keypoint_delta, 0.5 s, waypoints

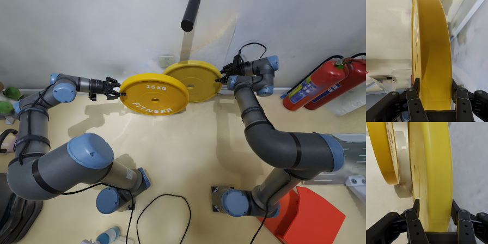R 210 732 622, -76 60 24, 22 -12 97, 50. L -357 718 514, 79 57 22, -21 -9 97, 48. Camera 1026, -1 92 40, 100 1 0

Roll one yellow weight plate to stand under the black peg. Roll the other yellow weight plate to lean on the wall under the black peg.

R499502499499498506497499497 L500500500509504462492496539
